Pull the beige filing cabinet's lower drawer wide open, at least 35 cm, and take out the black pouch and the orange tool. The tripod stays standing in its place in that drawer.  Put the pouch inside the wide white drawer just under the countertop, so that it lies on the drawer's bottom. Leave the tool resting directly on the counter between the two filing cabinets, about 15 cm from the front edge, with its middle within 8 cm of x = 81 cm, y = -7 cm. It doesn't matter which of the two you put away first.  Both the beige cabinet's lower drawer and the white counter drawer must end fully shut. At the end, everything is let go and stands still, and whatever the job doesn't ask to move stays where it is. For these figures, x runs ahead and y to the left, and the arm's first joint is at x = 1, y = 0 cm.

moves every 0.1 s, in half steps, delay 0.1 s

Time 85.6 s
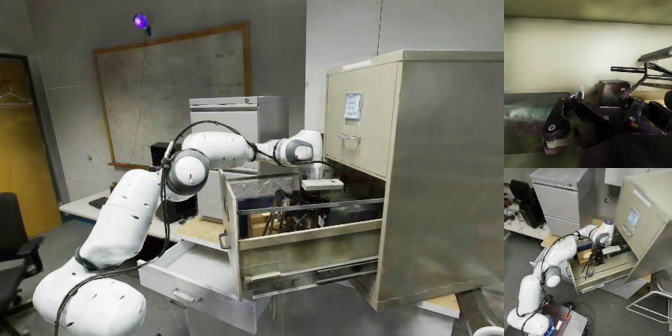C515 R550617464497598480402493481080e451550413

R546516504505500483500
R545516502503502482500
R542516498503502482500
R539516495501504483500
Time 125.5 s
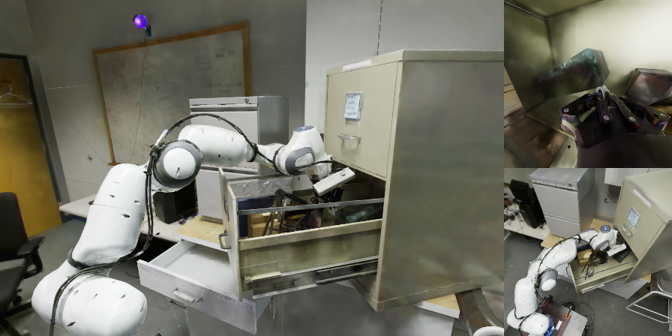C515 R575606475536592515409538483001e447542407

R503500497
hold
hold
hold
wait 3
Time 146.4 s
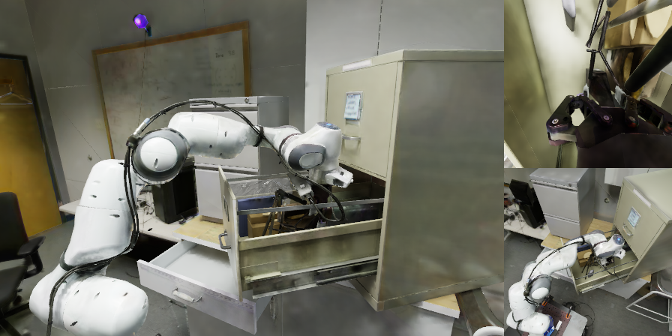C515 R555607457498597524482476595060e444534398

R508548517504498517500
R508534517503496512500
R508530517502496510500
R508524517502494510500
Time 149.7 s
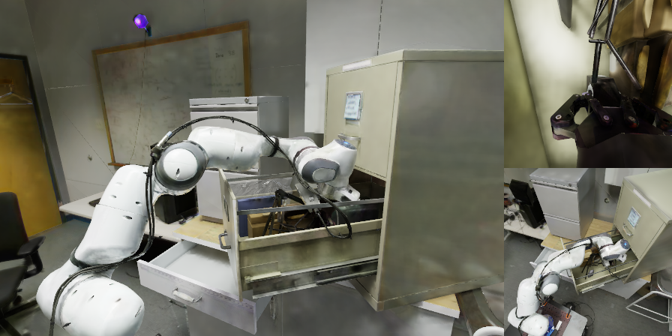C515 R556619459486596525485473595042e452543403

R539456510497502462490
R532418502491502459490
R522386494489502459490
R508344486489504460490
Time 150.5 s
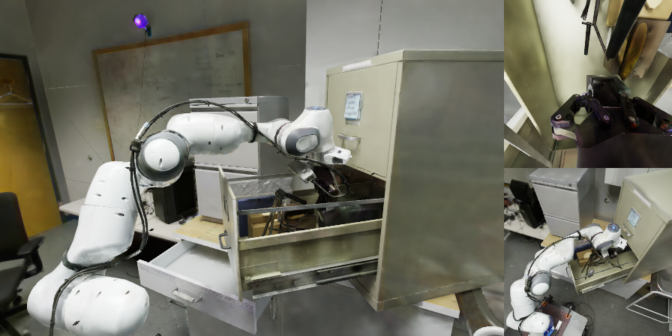C515 R564590463520597516476489597042e442536402

R457308478495508465490
R442320484499508467490
R430330490500508470490
R407372509504506476490
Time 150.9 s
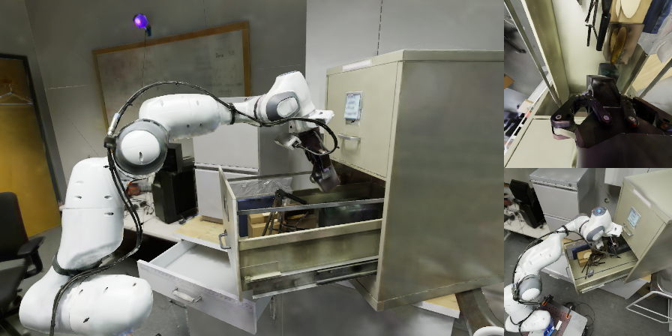C515 R560565462537592511477498597042e434530396

R390410525508506482490
R368464546512506492490
R352506561515504500490
R342536570517504505490
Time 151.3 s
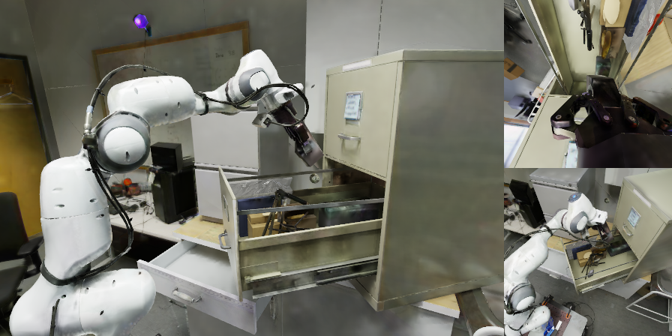C515 R543543468552585507481503598042e426523384

R337546577519502506490
R334544579517500505490
R333540581518500503490
R333534581514500502490
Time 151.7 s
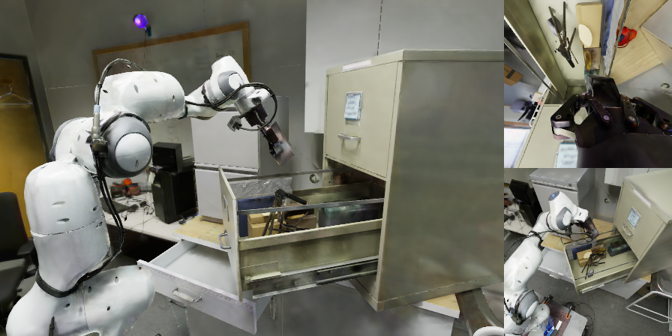C515 R520545480553584511485497599041e426520373

R336532580513502499490
R336532578512502498490
R339530577512504497490
R345546569509508493490
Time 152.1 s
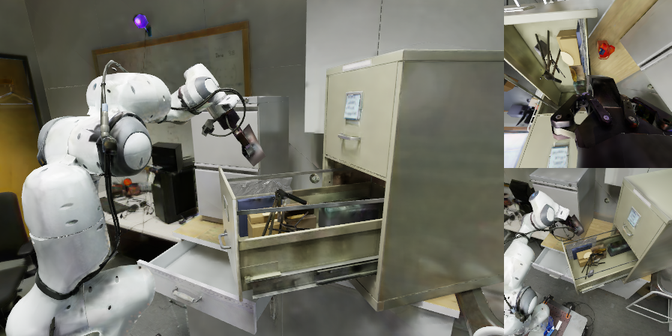C515 R499547493553583515486491599041e424520372

R351560565507510488490
R367594548503516482490
R381620534499518476490
R408648511496522472490
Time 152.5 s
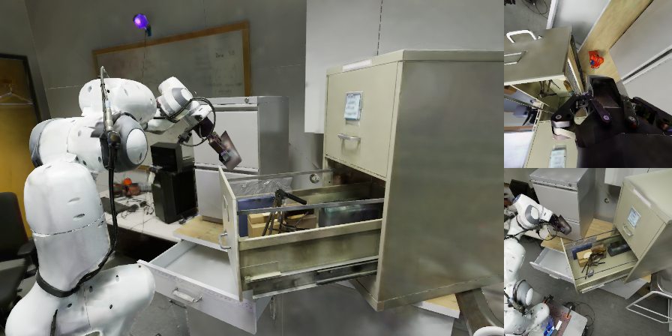C515 R473557505558580514491489599041e418520377

R428662496494522469490
R445670481493524466490
R452670475493522466490
R453668473493522466490
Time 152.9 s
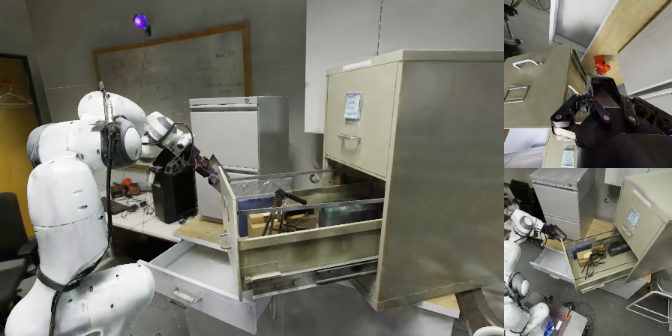C515 R462582506570571501504495600041e411522385

R453664473493522466490
R450662474493522465490e404550579
R451660477491520464490e390566586
R453660478491522464490
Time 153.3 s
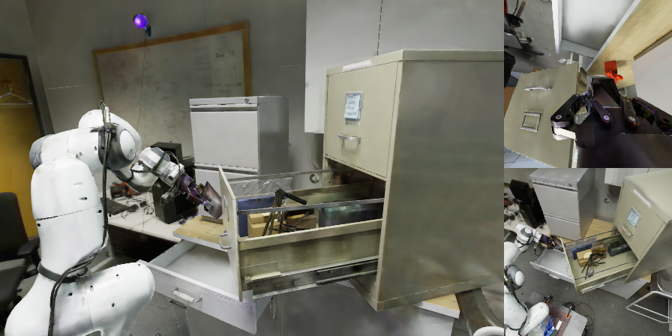C515 R457605502578561489515499599041e403527395

R455660479493522466490
R474660480494524469490
R487656484496522474490
R506654485498522480490
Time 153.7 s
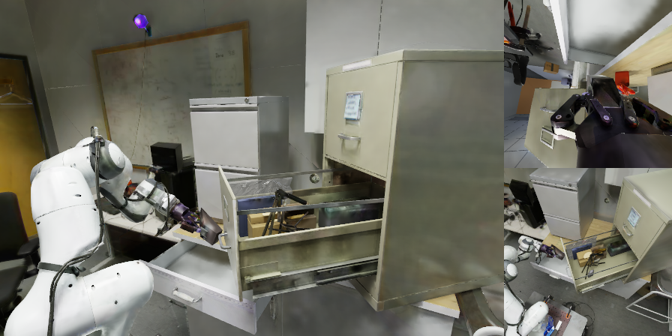C515 R450636497585546474528502596041e387543412

R521654485501522487490
R536648487503520493490
R545642491505518498490e494606560
R543622496507514499490e499590548
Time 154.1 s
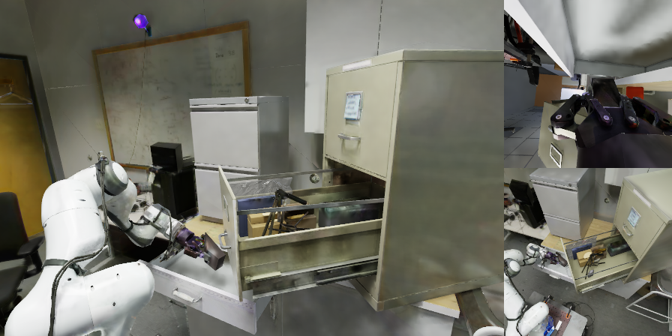C515 R454663492584539462540503591041e382561424

R534600501509510499490
R520564509510506498490
R507536514509502499490
R495508517509500499490
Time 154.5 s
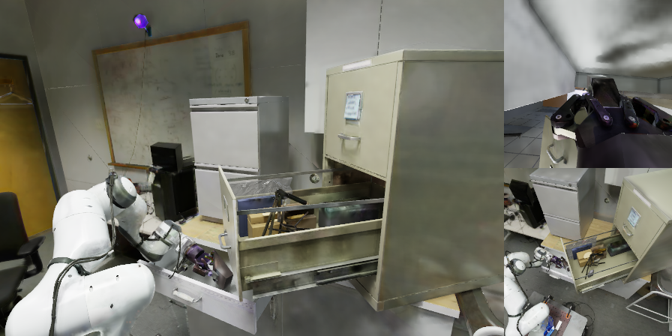C515 R462681489581539456547503588041e383574432

R488492519508498501490
R486482518508498501490
R487480516508498501490
R488480512508498501490
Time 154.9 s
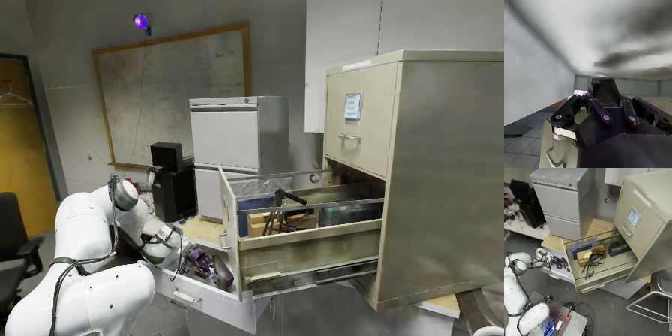C515 R462683489581539456547503588041e383577433

R489480511506498500490
R491482507506498500490
R492482503
R493486501
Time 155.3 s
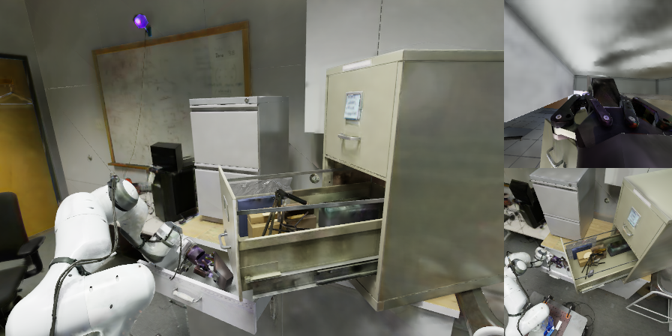C515 R461682491581540456547501588041e383576433

R497490497
R500494494
R503498493
R504498495
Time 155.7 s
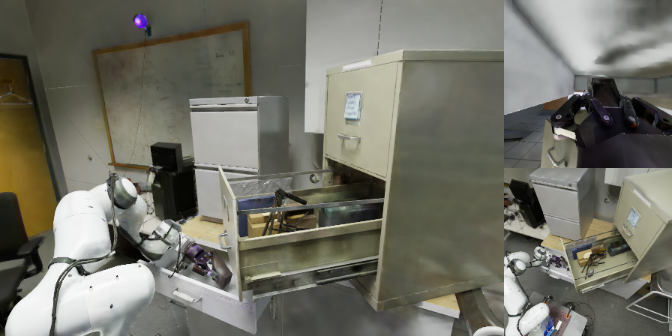C515 R460681491580541457547500588041e383575432

R505498498
R504498502
R503498503
R501498503
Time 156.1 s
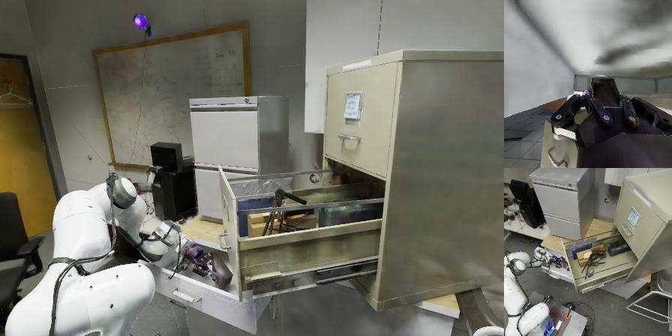C515 R461681491581541458546500589041e383574432

R501498503
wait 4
R499510502
R499520502
R499534502
R500546500
R500554500
R500556500
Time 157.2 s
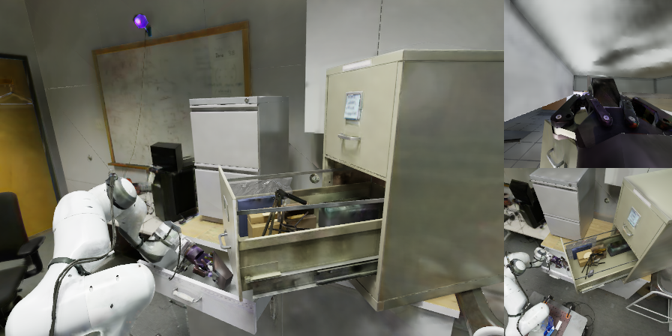C515 R461683491581541458546500589041e382575432

R501546503
R500534506
R500526506499504502522
R500522506501504503522
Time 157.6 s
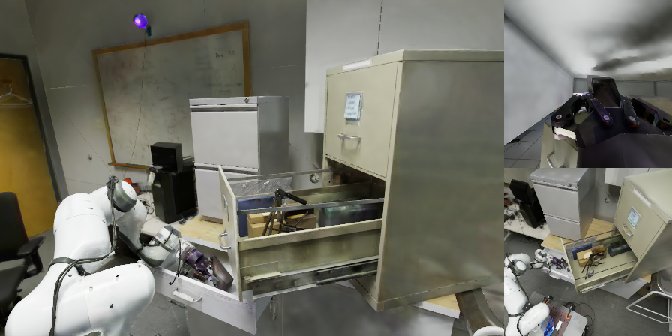C515 R461686490582539459545500589041e382578432

R500520506501504503522
R500520504499506502515
R499520502499504502507
R498518499
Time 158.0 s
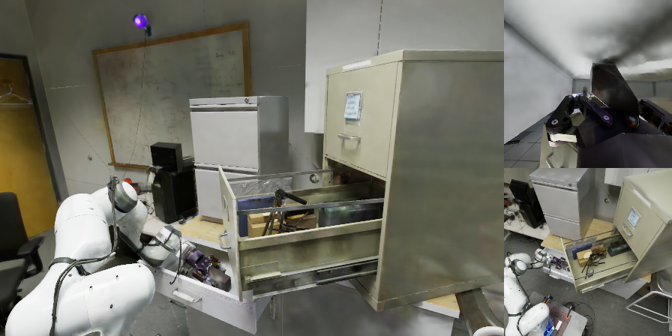C515 R461687491582540459545499589062e383579433

R497510497
R494504498
R494498498
R496494498
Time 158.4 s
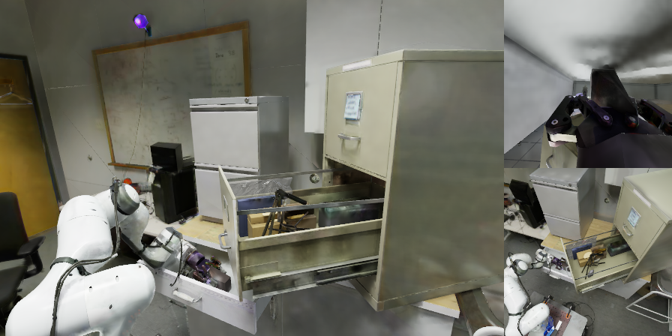C515 R461690491581540458546500589063e383581434

R498494499
R501496498
R501496498
R501496498
R501496498
R501496498
R501496498
R501496498
R501496498
R501496498
R501496498
R499496497
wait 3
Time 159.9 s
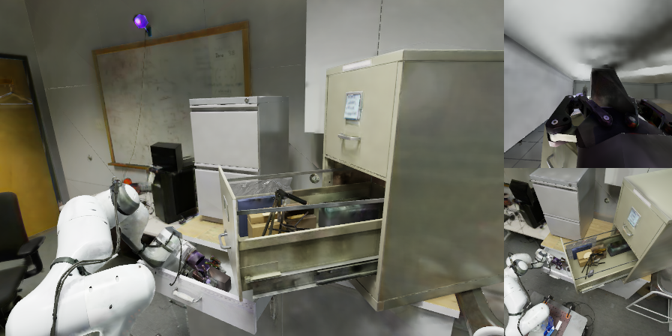C515 R461689491581540457547500588063e383581434

hold
hold
hold
hold
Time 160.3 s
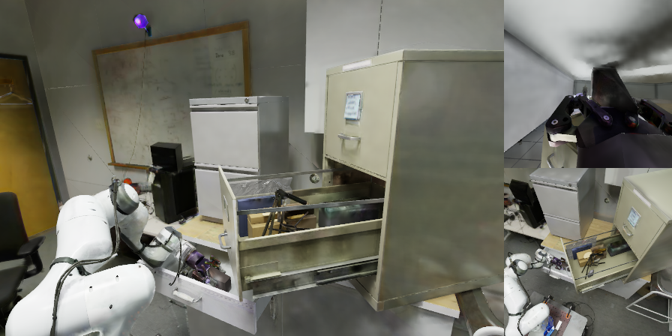C515 R461689491581540457546500589063e383580434

hold
R496482505
R491464507
R475416513501500503500
R458376517500498504500
R421360517505484515482
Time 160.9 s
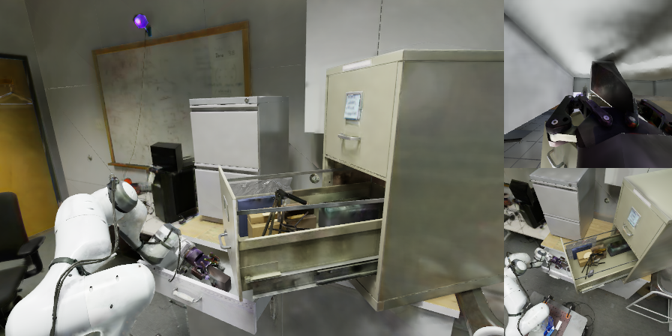C515 R459683492581540458546500589063e382576432

R391360512509470525482
R366384498509452534468
R356410487509442541476
R366452467501434538480e511344366
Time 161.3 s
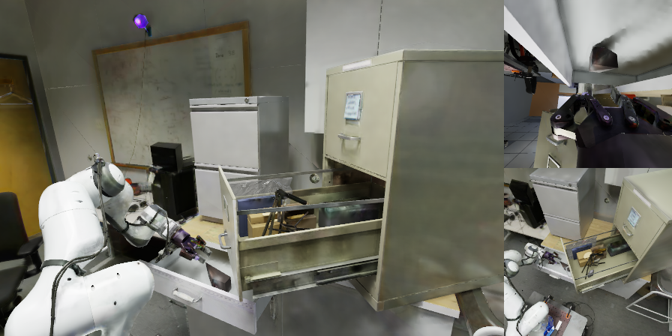C515 R446665497582548468536501593043e379560423

R380484456497430533488e523372379
R396512449491426527492
R403528448488424523495
R406534449486424522491
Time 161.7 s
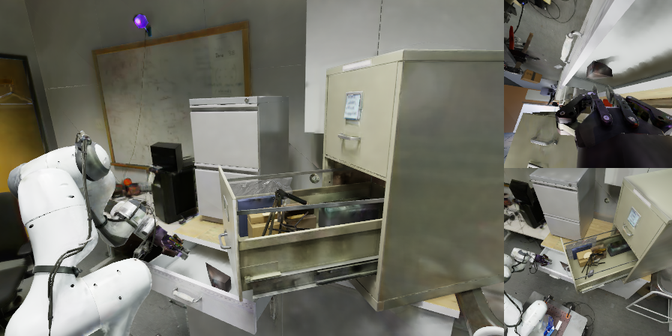C515 R426659494578562495503504600021e380541406

R405532453486424522495
R403528457486426522492
R401526458487426521500
R398528459487426521490
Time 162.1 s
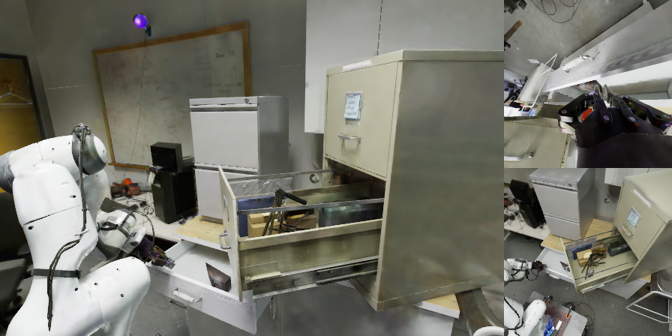C515 R409666487567571522460510591010e384532396

R395530460487424521494
R416570467489438517494
R437608473492454514500
R470622494495474507500
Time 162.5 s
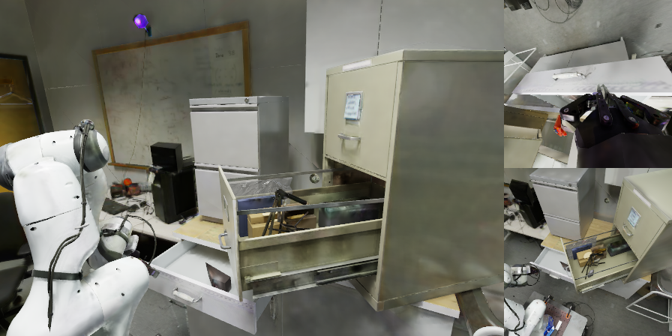C515 R395673480549579538429510570001e386530392

R494630515499488502500e388596570
R509600536e405588564
R514568554
R509538551
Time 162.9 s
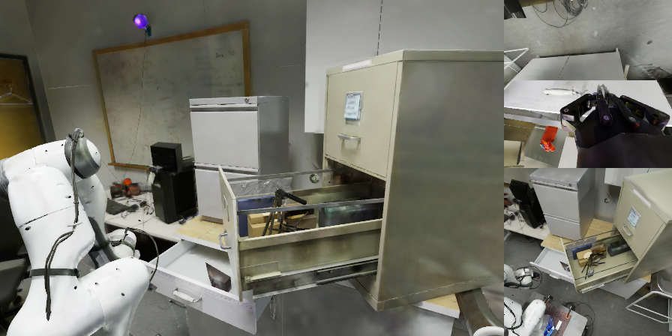C515 R393688478544581539424511564001e378537398

R502520542506498500500
R498512530
R499508523
R500508520
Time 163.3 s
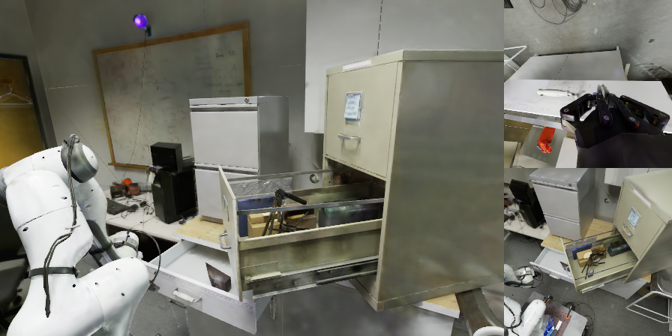C515 R394690481545580539424512564001e374541401

R499510519
R500510515
R500510511
R501506507
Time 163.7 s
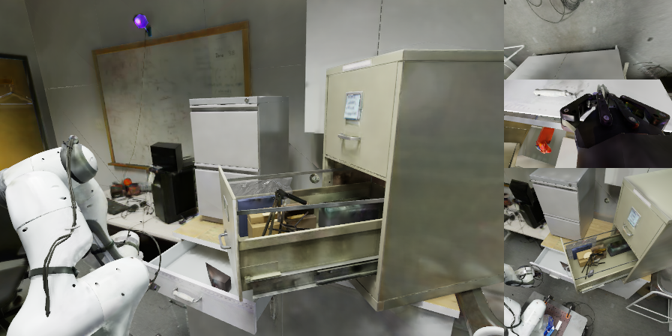C515 R394691483544580541423510563001e373542402

R501504503
hold
hold
hold
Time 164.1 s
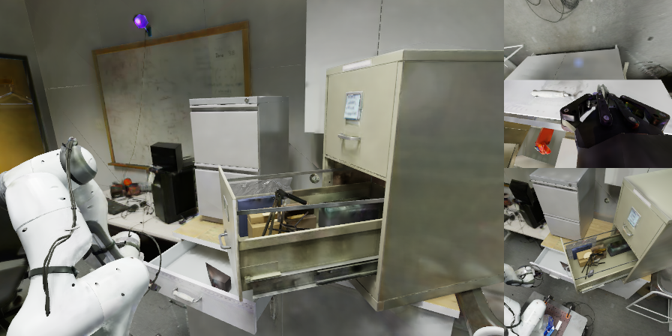C515 R394692484544580541423510563001e372543402

hold
R499496497
R499496497
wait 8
R502500496
R502500496
hold
hold
hold
hold
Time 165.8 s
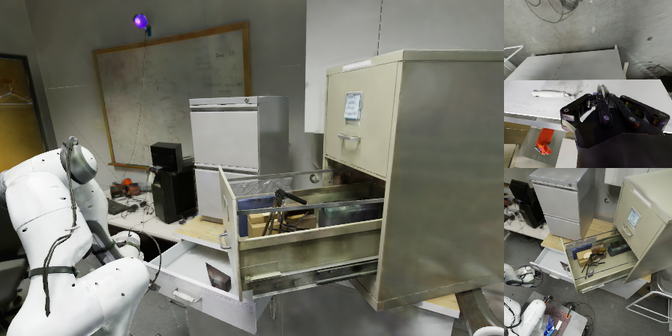C515 R394691483544580541423509564001e373543402

R509500515
R516500529
R525500550
R530502567
R542504596
R550512617
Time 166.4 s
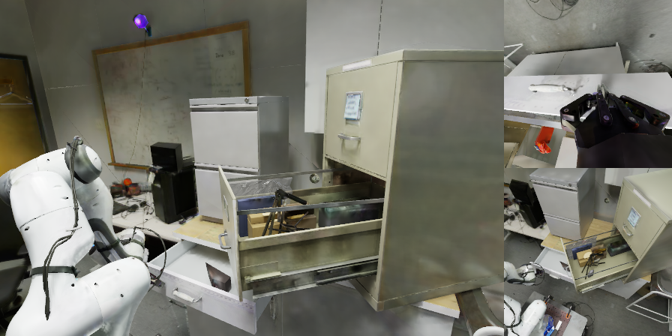C515 R398690488544580541424509564001e375543405

R565514645
R575514666
R581514678
R582514680504498495500
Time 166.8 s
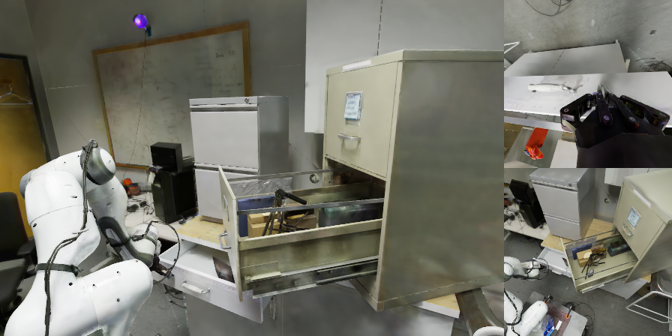C515 R405690502543581539424509564001e381546413

R579516677504498495500
R576516674
R566518656
R558518640502498494500
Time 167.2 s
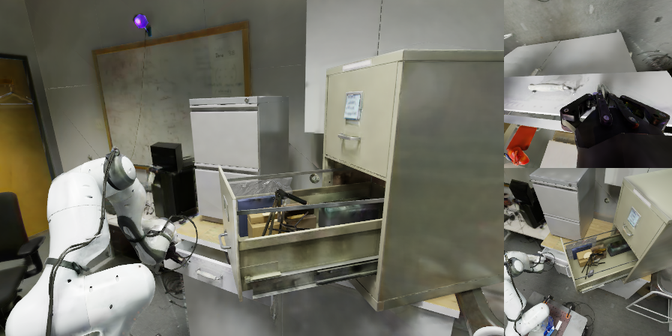C515 R415689520542581540424509564001e388552422

R543518614502500494500e521572552
R531520596500500494500e513566542
R524520582500500494500
R519522573500498494500
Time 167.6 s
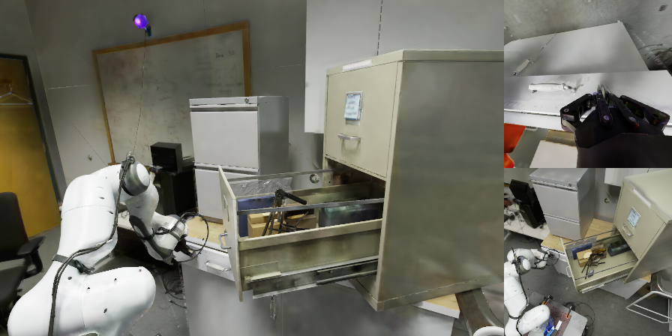C515 R424689536543581540424508564001e396559428

R517522572
R517522572
R515522567
R512522564
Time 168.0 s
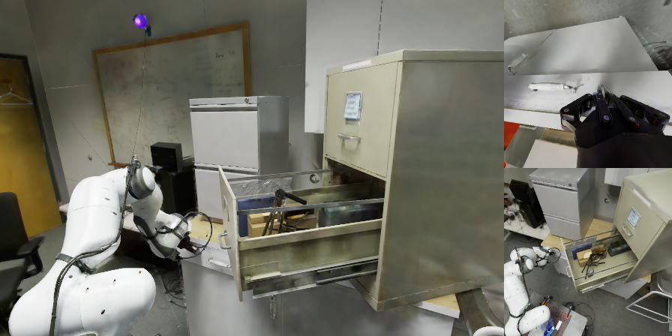C515 R427689542543581540424509564001e398562431

R507522551
R500522541
R497522533
R497522533
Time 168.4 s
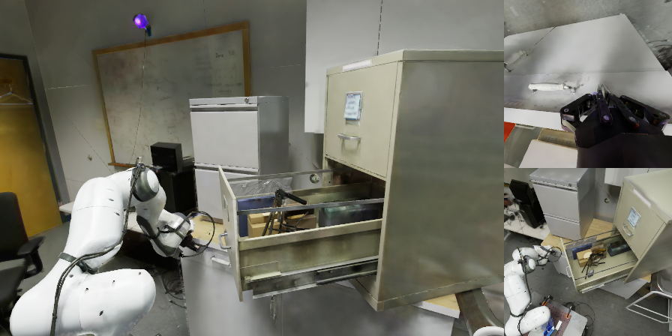C515 R429689545543581540424509564000e400564432

R497522533
R497522533
R497522533
R497522533
R487516516
R478512500
R460492455
R445474409501500498500
R466434381495504496500
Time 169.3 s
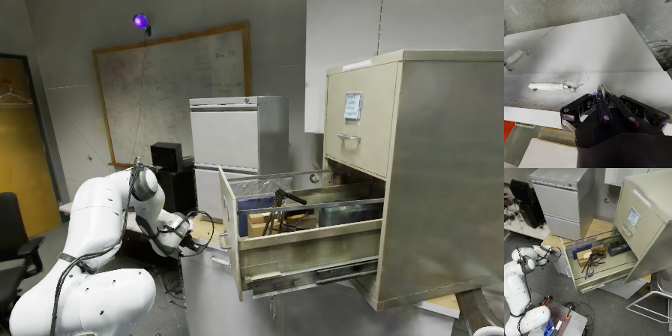C515 R428689545544581540423510563000e399563432

R496400366491508496500
R535372371488512497500
R563358377484514496500
R573356379483512495500e545376378
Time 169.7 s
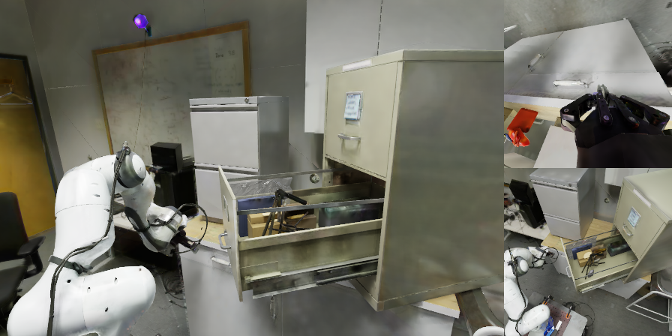C515 R428674530547580537426513566000e397547420

R571360383480512496500e549390375
R566366385480512496500
R559368386479512498500
R551370385481512499500
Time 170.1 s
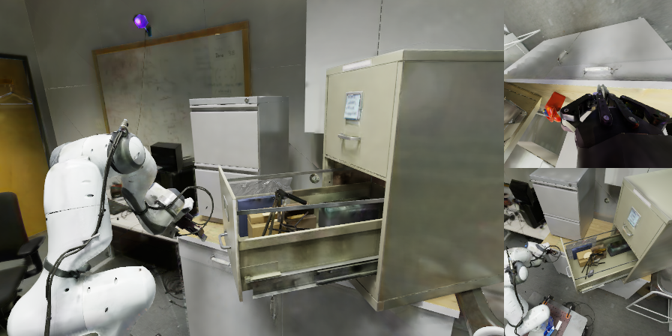C515 R442651516553580528431521569000e405531403

R543372383482512497500
R533372377484514497500
R525374374484514496500
R515376372485514494500
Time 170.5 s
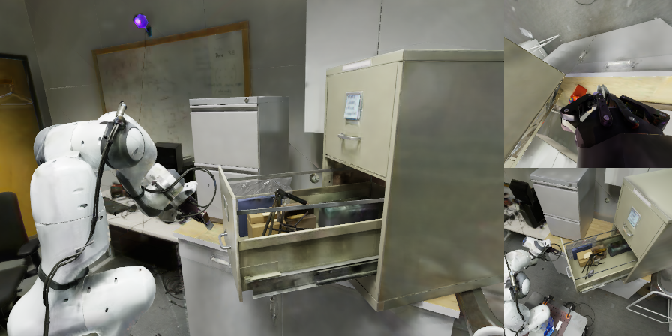C515 R453629501558579518438529573000e414522384

R510376369486514492500
R504380372489514491500
R501382374489514491500
R507402397491510492500
